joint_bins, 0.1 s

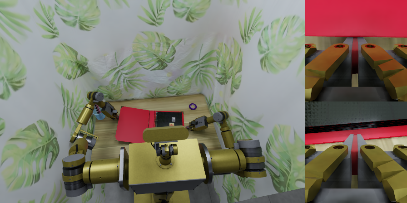R joints 112 -87 80 93 42 -94 123, 405 -246 19, 15 61 -78, 97 -23 0, 0. L joints -129 -75 121 -72 -51 93 70, 534 320 47, -4 -37 -93, -99 12 0, 0. Camera -193 46 1306, 57 -2 -82, -7 -100 -3

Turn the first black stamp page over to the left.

128 128 128 128 128 128 128 0 129 128 128 127 128 128 128 0
